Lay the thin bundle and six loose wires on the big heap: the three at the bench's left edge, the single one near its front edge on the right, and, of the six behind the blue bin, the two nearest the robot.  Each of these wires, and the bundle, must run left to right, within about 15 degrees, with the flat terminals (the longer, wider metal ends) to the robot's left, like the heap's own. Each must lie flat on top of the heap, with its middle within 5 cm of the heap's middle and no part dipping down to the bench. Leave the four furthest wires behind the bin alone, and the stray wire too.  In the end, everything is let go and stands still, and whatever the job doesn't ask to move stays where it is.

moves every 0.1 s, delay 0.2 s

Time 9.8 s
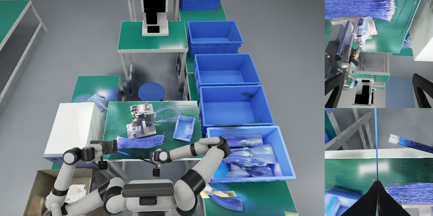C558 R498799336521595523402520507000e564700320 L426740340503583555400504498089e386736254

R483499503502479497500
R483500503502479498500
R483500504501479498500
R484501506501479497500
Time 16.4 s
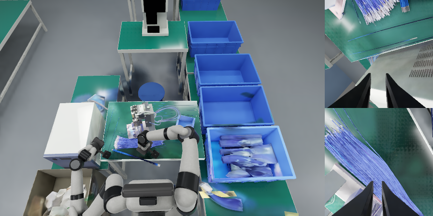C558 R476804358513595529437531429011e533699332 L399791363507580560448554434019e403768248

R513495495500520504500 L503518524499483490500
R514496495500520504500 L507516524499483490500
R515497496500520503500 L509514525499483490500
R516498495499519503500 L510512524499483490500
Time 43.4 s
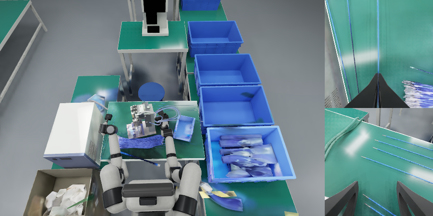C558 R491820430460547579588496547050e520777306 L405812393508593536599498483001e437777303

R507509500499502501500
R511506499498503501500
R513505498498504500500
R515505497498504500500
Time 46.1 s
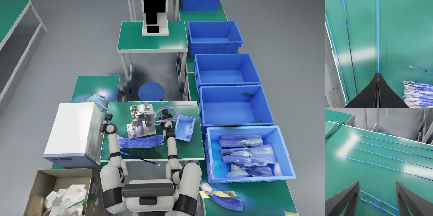C558 R503813430473544586596502529041e519779302 L404811396513596526598491481001e430769309

R503492498503511515487 L475474522489510508500
R503489498504512517500 L479482519489513511500
R502488498505512517500 L482484518491513512500
R503488499505511517500 L484486518493512514500e503457524
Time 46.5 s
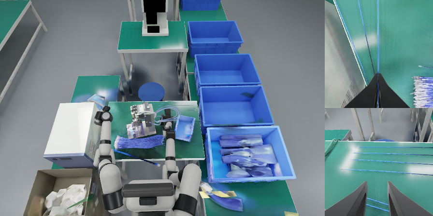C558 R503809430477535591597521516025e513780300 L395804403506599509595497468001e420751321

R504488500506510517500 L485487517494512515500e509456524
R505486501506510517500 L487486515495513514500
R504485502506510517500 L485485512495512514500
R505482504508509517500e494498500 L491488504495515512500
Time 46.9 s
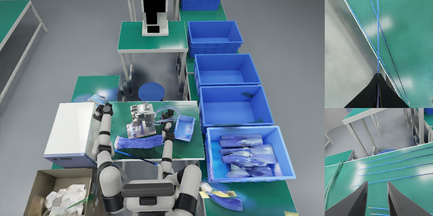C558 R504804430482525595592539507025e507779298 L389801407490599500588509454001e421740327

R505481506508508517500e498499502 L500490499495517510500
R505481507508506516500 L500492485495517506500
R505478509509506516500 L494497470494516504500e450496468
R510476509509505517500 L497499462493516502500e448486466
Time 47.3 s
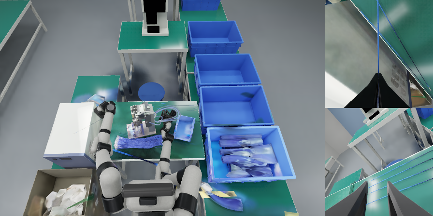C558 R506798432489513599580560502025e504778299 L389796409475597499572518433001e416736324

R512476509508503517500e506498507 L499493463494516501500
R512483506505502511500e513503504 L496490477497510501500
R519486504502501509500 L501494475496509499500
R526489502501501513500 L509499467493512497500e477477479
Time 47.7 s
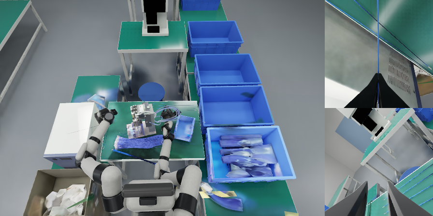C558 R510789435493500600565576505025e503776301 L390793396473596498557514419001e400733312

R528488502501502512500 L510500468493512497500e480473482
R527486502501501510500e513502504 L503495473495510498500
R528486501500499512500e517502505 L504488477497510498500
R500500500500500500500 L500500500500500500500
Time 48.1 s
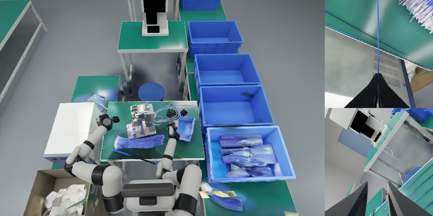C558 R518788436493501600551586503025e505777302 L396794383478597491543502410001e393727305

R500500500500500500500 L500500500500500500500
R499502499 L505499498
R498501499 L506496497500503499500
L498498501
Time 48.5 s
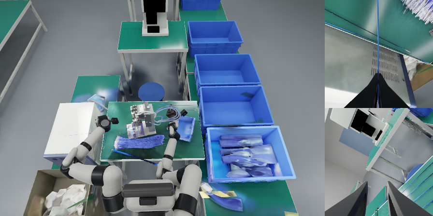C558 R518789435493502600552586502025e505777302 L398794381480598491541500409001e391725303

L498498500
L498499500
L498499500
hold
hold
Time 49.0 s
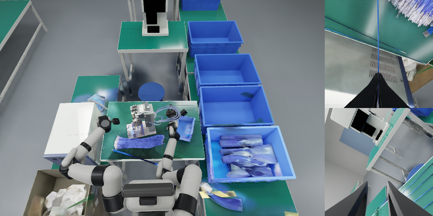C558 R518789435493502600552585502025e505776302 L398794381480598491541500409001e391724303

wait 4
R499499502501500502500
R499498504503501504500
R500496506504501505500
R501497505503501505500e510501503
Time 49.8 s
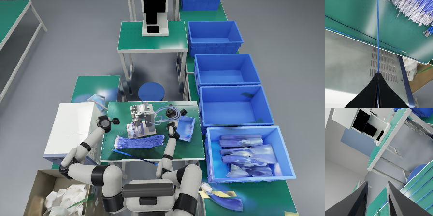C558 R517788436493499600551586504025e505776303 L397794381479597491541501409001e391724303

R502494506504501505500e513502503
R501494506504500503500
R501497505503500504500
R501494506504500505500
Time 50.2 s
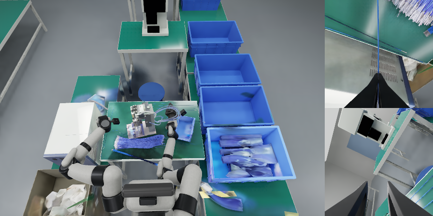C558 R516787438494494600544589508025e506776304 L397794381479597491541501409001e391724303

R504494506504501505500e508499506
R503495506503501505500e510500505
R503495505502500503500
R505495504502499503500
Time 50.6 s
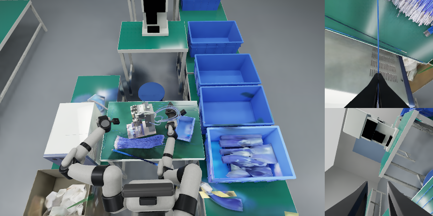C558 R516786439495489599538592512025e507775305 L397794381479597491541501409001e391724303

R507495504502499504500
R509495504502500505500
R506497503501500504500
R505497502501499503500e508501502
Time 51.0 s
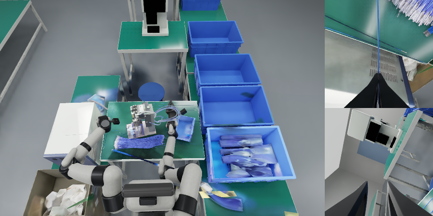C558 R518784441496486599533593514025e509775307 L397794381479597491541501409001e391724303

R506497502501499503500e510502501
R509498501
R507497501500499502500
R508496501500500503500
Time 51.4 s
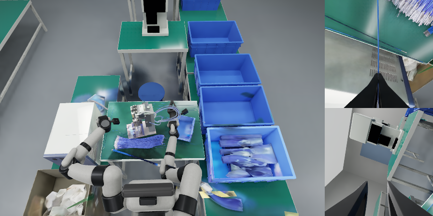C558 R520783441495485599530594516025e511775307 L397794381479597491541501409001e391724303

R508497501
R510497501499500502500
R509496501
R510496501499499502500
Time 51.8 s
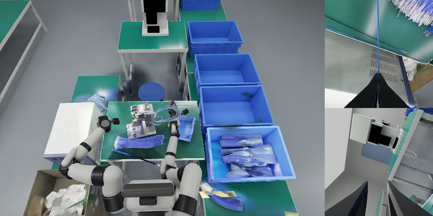C558 R521783441495485599527595515025e512775307 L397794381479597491541501409001e391724303

R509497500
R510497500
R510497500499500501500
R510498500
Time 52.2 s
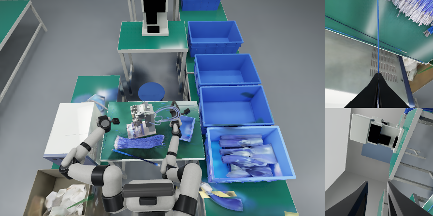C558 R523782441494486599525596515025e512775308 L397794381479597491541501409001e391724303

R510496500499500502500
R509497500
R510496500
R510497500499500501500
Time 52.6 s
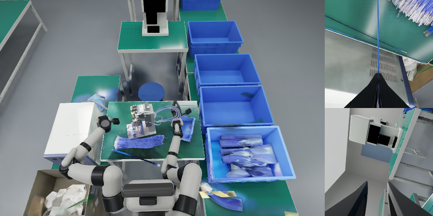C558 R526782441494487599523596514025e513775308 L397794381479597491541501409001e391724303

R510497499
R510496500499499501500
R509497500
R510497500499500501500
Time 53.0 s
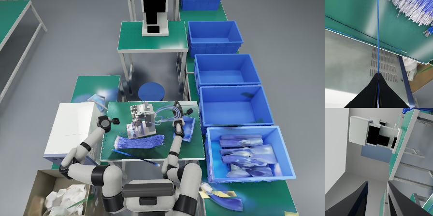C558 R528782440494488599522597513025e514775308 L397794381479597491541501409001e391724303

R509496500499500502500
R509496500
R510496499499500501500
R509497499
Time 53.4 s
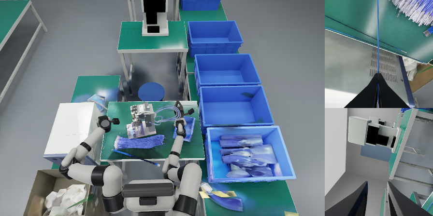C558 R530782440494489599520597512025e514775308 L397794381479597491541501409001e391724303

R510496500499500501500
R509497500499499502500
R509496500
R510496499499500501500
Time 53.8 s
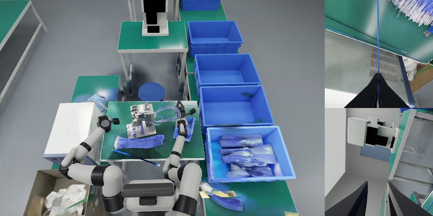C558 R533781440493490599518598511025e515775308 L397794381479597491541501409001e391724303

R509496499
R507496500
R504497501
R503498501
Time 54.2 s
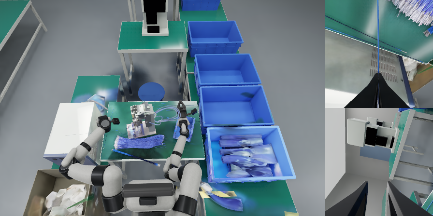C558 R535781440493491599517598510025e516775308 L397794381479597491541501409001e391724303

R503498501
R503498500
R503499500
hold
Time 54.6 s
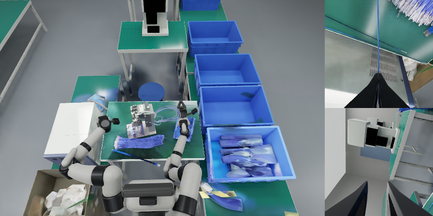C558 R535780440493491599517598510025e516775309 L397794381479597491541501409001e391724303

hold
hold
hold
R514500496496500501500 L507500488499504497500
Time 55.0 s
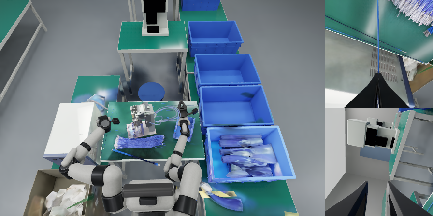C558 R536780440493491599517598510025e517775309 L397794381479597491541501409001e390723301

R529501493492501502500 L514500476498508494500
R540498491491503502500 L517501468497510493500
R535498492491502502500 L514503469497509494500e489481481
R532498492491501502500 L514502473498508494500e492481484
R534499491492502502500 L515500475498508494500
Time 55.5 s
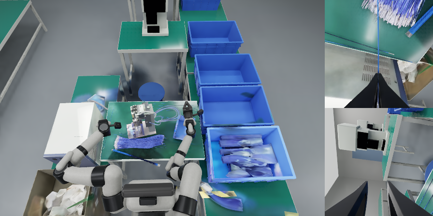C558 R549782437495505600514599496025e520775310 L404793372486599492529496404001e386719296

R534502489491503502500 L519500482501507495500
R532506487489503503500e501489512 L523503484502505495500
R527506488490502503500e497488513 L523504487501504495500
R521509487491503503500 L527505491503504494500
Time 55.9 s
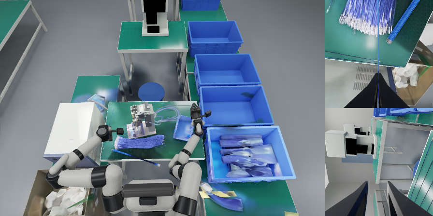C558 R564784432498519598511598481025e523772313 L412793365492600495518496402001e384714291

R512515487489501504500 L532507493506504493500
R515518484489502504500e485476521 L535507492506504493500
R513518484489503504500 L533507496506503494500
R502516488490501505500 L535508499507502493500
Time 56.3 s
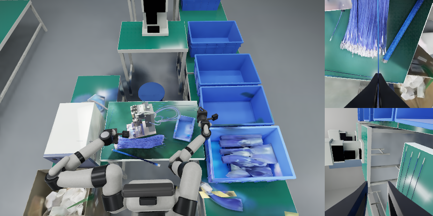C558 R576790424503535594505594465025e521766318 L424794363500600503512503401001e384715290

R504519486490502505500 L538509499507502493500
R508525482489503504500 L542509500507503492500e505513508
R505528483489502504500 L541508504509503493500e506514509
R504527485489502504500 L539503508509503493500
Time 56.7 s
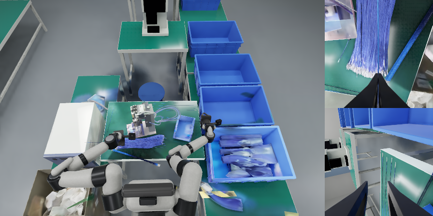C558 R580798417504548588499588452025e519759324 L437798363508599514510513401001e384720291

R503523490492501503500 L536502512511502494500
R502520496494501502500 L538507508510502493500
R505521496495501502500e508491505 L541510503508503493500
R505523501497501501500e512491505 L540510504508503493500e511521510
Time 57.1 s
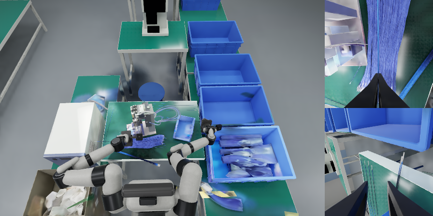C558 R580810412502559581493581441025e521755326 L452799368517594530508529404001e388728294

R504521509 L539510506509503493500e512520510
R501520513 L535510507508503494500
R502513507 L523503506505503496500
R504506500e504491504 L520509502503502497500
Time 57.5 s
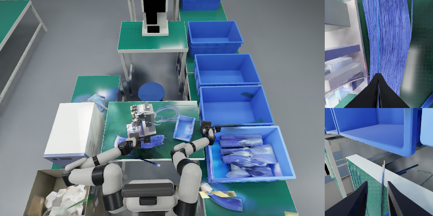C558 R580818415502561580492579440025e525753327 L465802371525588540507540408001e391736297

R503501499e501488506 L518512503504502497500
R500498502 L520514502504502496500
R498496505 L515508499501501497500
R498499502 L507509500e505502505
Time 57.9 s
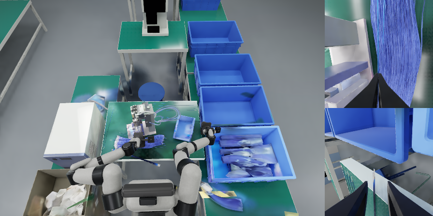C558 R582819414504561579491579440025e527752328 L470805373528585544506544411001e394740298

R499502499 L504510500e504500504
Re500490504 L502511501
Re501489505 L504506502
R499497503 L504506501
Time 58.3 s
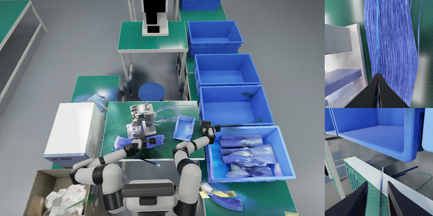C558 R582820414504561579492579440025e527751329 L471809373528585544507544410001e395742299

R500495504 L503506501
L503507500
R501502498 L504507499
L503507499
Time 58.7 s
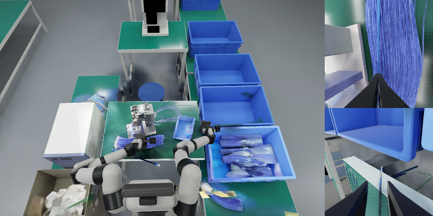C558 R582819415503560580492580440025e527749330 L471811374528585544506544411001e396743299

Re501493503 L503504499
Re501493503 L503502499
L503501499
R500498502 L503502499
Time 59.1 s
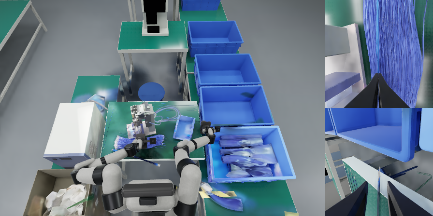C558 R582820414503561579492579439025e527748330 L472812374528585544506544411001e396744299

L503502499
L502501499
hold
hold
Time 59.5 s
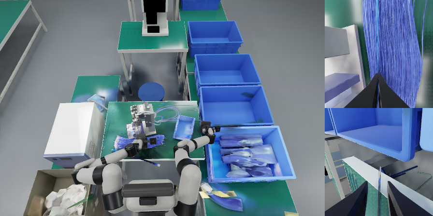C558 R582819415503560580492580440025e527747330 L472812373529585544507544410001e396744299

hold
hold
hold
hold
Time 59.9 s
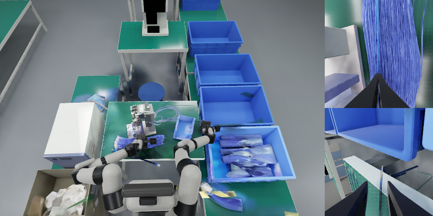C558 R581819415503561580492579440025e528747330 L472812373529585544507544410001e396744299

hold
R500503503
R501505506
R501505507
R502501505
R502500505
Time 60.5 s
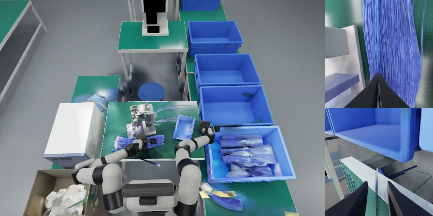C558 R581821416503562579492579439025e530747330 L472812373529585544507544410001e396744299

R501501506
R500502507
R501502507e510494501
R500502505e508493502
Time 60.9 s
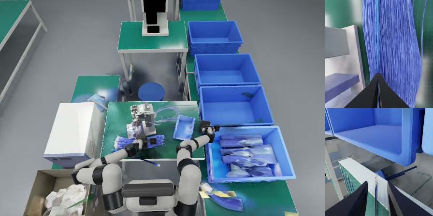C558 R582823418503561579492579439025e533746330 L472812373529585544507544410001e396744299

R499500503
hold
hold
hold
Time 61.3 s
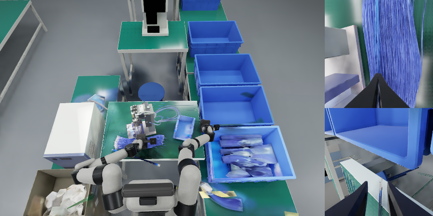C558 R582822420503560580492579440025e535745330 L472812373529585544507544410001e396744299

R500500500499500500495
R500500500499500500495
R500500500500500500495
R501500499499500500495
R501501499499500500495
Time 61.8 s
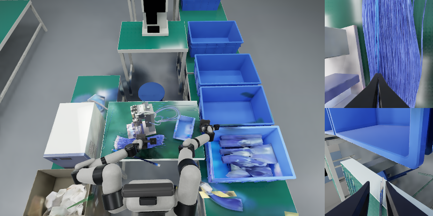C558 R581822420503560580492580440020e535745331 L472812373529585544507544410001e396744299

R501500499500500500495
R500500500500500500495
R499500500500500500495
R498500500500500500495
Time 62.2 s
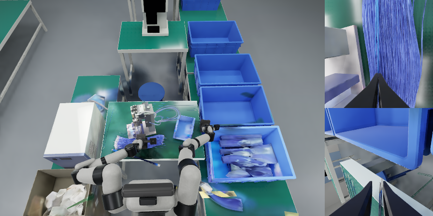C558 R582822420503561579492579439010e535745331 L472812373529585544507544410001e396744299

R499500500500500500495
R501500500
hold
hold
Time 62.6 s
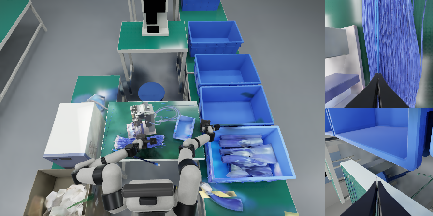C558 R582822419503561579492579439002e535745331 L472812373529585544507544410001e396744299

hold
R500492508
R500484515
R499464517
R503446516
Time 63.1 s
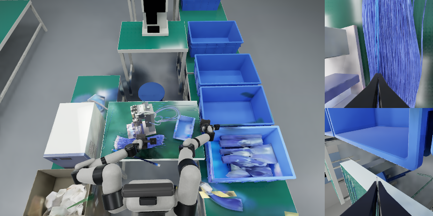C558 R581820422503562578492578438002e534742332 L472812373529585544507544410001e396744299

R503459511
R496484506
R491504500
R494508497
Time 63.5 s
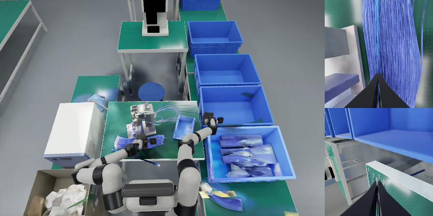C558 R584804427505559580493580441002e533737334 L472812373529585544507544410001e396744299

R498505498
R499504498
R499504498
R498503499
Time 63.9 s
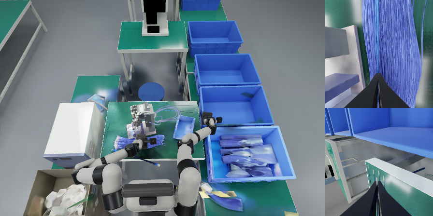C558 R583805426504560580493580440002e532737334 L472812373529585544507544410001e396744299

hold
hold
hold
hold
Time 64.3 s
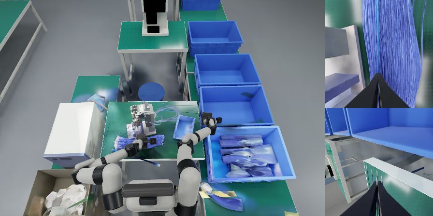C558 R583806426504560580492580440002e532737334 L472812373529585544507544410001e396744299

L500500500501500500519
L500500500501500500519
L500501500500501500514
hold
hold
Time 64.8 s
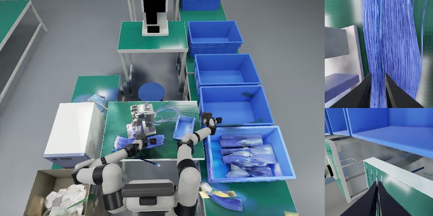C558 R583806426504560580492580440002e532737334 L473812373530585544506545411018e396744299

L497500501
L498500501
L496489495
L492478488500499500500
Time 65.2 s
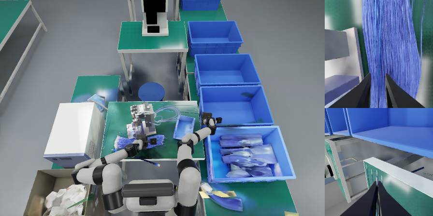C558 R583806426504560580492580440002e532737334 L473812373530584544506545411018e395743298

L480478487498495499500
L468486491496491498500
L471492499498492499500
L472498494497493499500
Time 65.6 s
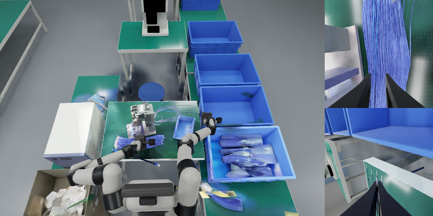C558 R583806426504560580492580440002e532737334 L467805370530585544512543410018e392739295

L469498493496492497500e487476488
L460496496496490497500e485468487
L472496499498493499500
L472495503499492499500
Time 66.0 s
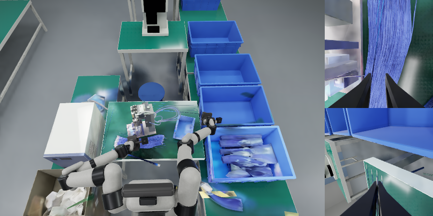C558 R583806426504560580492580440002e532737334 L456805366529587541523535409018e387732290

L469497500498491496500
L459497499497489497500e492467489
L472501496497493498500e496475494
L471499501498491499500
